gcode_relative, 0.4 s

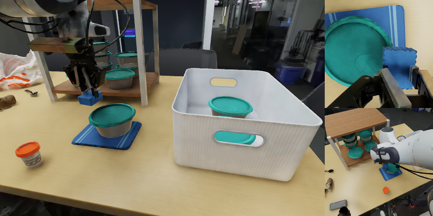R 448 179 129, 1 1 -100, -33 94 1, 36. Camera 174 -316 338, 71 54 -46, 59 -80 -2

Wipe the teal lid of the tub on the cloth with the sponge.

G91 G1 X-45.0 Y90.9 Z-19.0 A0.0 B0.0 C-5.1 S0.0
